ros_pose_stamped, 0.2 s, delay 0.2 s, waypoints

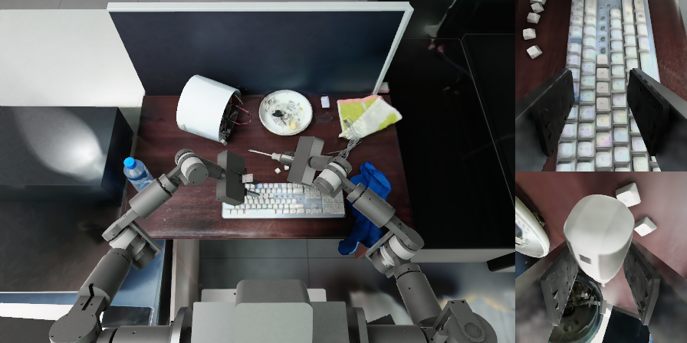R 603 -84 73, 47 44 -77, -88 29 -37, 32. L 482 31 88, 1 -64 -77, -100 -1 -1, 37. Camera 24 20 1209, 42 0 -91, 0 -100 0
right_pose: {position: {x: 0.6027, y: -0.0837, z: 0.0732}, orientation: {x: -0.594, y: 0.728, z: 0.026, w: 0.341}}
right_gripper: {position: 0.0324}
left_pose: {position: {x: 0.4822, y: 0.0309, z: 0.0884}, orientation: {x: 0.666, y: -0.663, z: 0.245, w: 0.237}}
left_gripper: {position: 0.0371}

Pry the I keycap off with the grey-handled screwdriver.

right_pose: {position: {x: 0.5325, y: -0.1435, z: 0.0932}, orientation: {x: -0.687, y: 0.665, z: 0.026, w: 0.292}}
right_gripper: {position: 0.0000}
left_pose: {position: {x: 0.4819, y: 0.0303, z: 0.0880}, orientation: {x: 0.665, y: -0.665, z: 0.245, w: 0.235}}
left_gripper: {position: 0.0365}
